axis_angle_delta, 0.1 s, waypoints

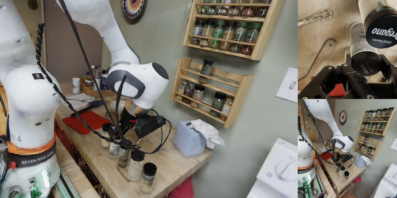R 269 -63 98, -6 40 -91, -99 -13 0, 50. Camera -99 -521 510, 70 62 -36, 70 -69 17

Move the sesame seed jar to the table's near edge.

position: -0.6 -0.1 -0.3; rotation: -0.33 0.42 0.85 0.3; gripper: 1.0
